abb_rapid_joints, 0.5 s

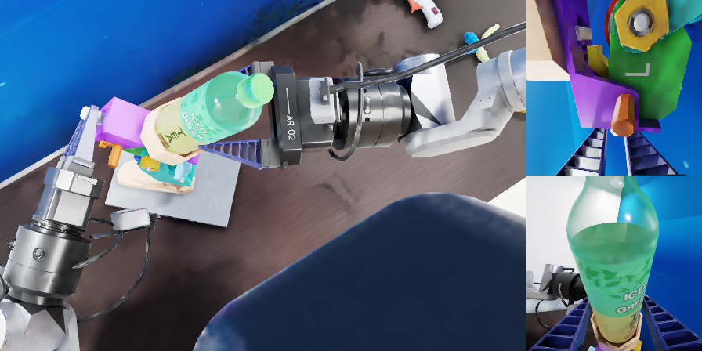R joints -59 -76 92 -110 125 53 84, 373 -58 331, 38 90 23, 88 -43 21, 62. L joints -12 25 -14 -94 136 30 -36, 481 55 273, 66 -74 14, 50 29 -81, 22. Camera 136 6 878, 25 -15 -96, -52 -85 0
T_ROB_R: MoveAbsJ [-58.8,-75.8,92.5,-110.0,124.6,52.8,83.9], vmax, fine, tool0;
T_ROB_R: g_MoveTo 61.8;
T_ROB_L: MoveAbsJ [-12.0,25.2,-14.1,-94.4,136.1,29.5,-36.0], vmax, fine, tool0;
T_ROB_L: g_MoveTo 21.7;

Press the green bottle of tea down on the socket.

T_ROB_R: MoveAbsJ [-58.4,-73.5,92.7,-107.4,124.9,53.1,83.8], vmax, fine, tool0;
T_ROB_R: g_MoveTo 21.0;
